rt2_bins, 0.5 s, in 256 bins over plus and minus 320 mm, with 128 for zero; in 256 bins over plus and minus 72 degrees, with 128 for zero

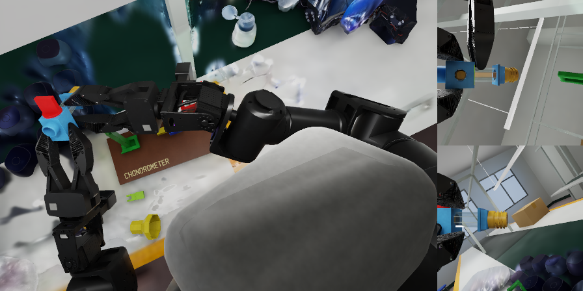R 397 229 359, 34 93 -13, -57 10 -82, 32. L 369 259 364, 87 -26 42, 33 94 -11, 36. Camera 145 34 873, 19 -7 -98, -34 -94 0

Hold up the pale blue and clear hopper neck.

0 126 123 129 128 128 128 164 128 128 128 128 128 128 255
